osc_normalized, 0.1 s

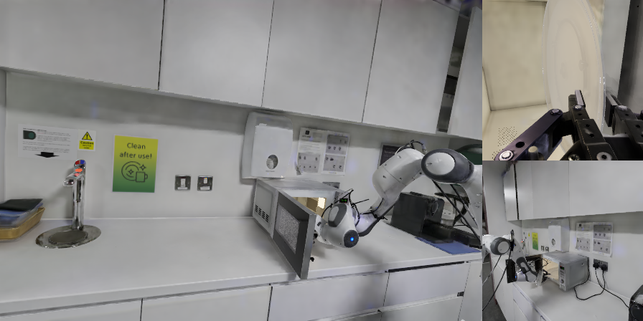R 722 58 53, 94 -21 -27, -27 5 -96, 24. Camera -113 967 491, 86 -51 -10, -50 -86 11

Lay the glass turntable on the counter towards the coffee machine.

[0.000, 0.000, 0.000, 0.000, 0.000, 0.000, 1.00]
